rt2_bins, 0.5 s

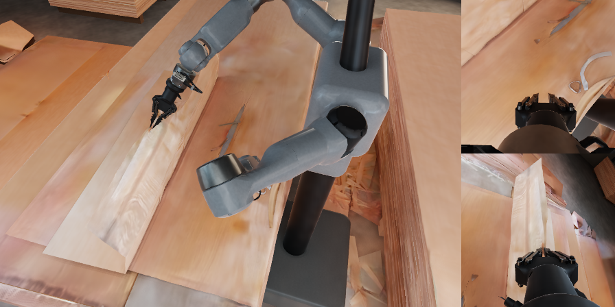R 623 116 316, 43 45 -79, 87 5 50, 9. L 270 165 73, 19 -25 -95, -72 -69 4, 29. Camera 93 829 1106, 20 -63 -75, -95 -30 0

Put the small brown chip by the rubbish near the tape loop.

0 128 128 128 128 128 128 255 166 93 122 137 135 173 175
